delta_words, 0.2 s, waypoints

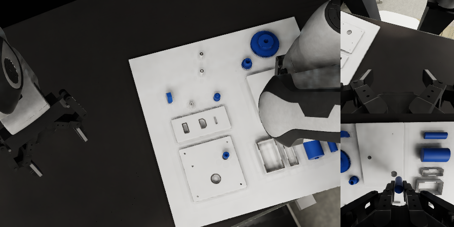R 217 920 319, -6 100 -1, 27 0 -96, 15. L -184 827 193, 30 88 -37, -77 0 -64, 85. Camera 1017, 0 95 30, 100 0 0

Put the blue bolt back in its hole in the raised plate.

R down 5 away 11 tipaway 1 tipright 1 close 15 L right 0 open 1
